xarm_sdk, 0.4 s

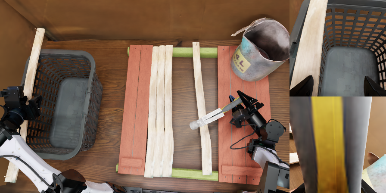R 412 -223 199, 82 57 2, 37 -56 75, 36. L 359 553 317, 77 -1 -64, 2 -100 3, 57. Camera 156 7 1128, 26 13 -96, 4 -99 -13
right.set_servo_cartesian([411.9, -223.3, 198.6, 88.4, -41.8, 125.7])
right.set_gripper_position(301)
left.set_servo_cartesian([359.3, 552.9, 316.8, 177.6, -50.2, 2.7])
left.set_gripper_position(472)

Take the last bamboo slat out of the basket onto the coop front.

right.set_servo_cartesian([395.6, -216.3, 196.7, 90.5, -42.4, 136.6])
right.set_gripper_position(0)
left.set_servo_cartesian([358.8, 579.0, 318.9, 179.2, -51.2, -0.8])
left.set_gripper_position(469)
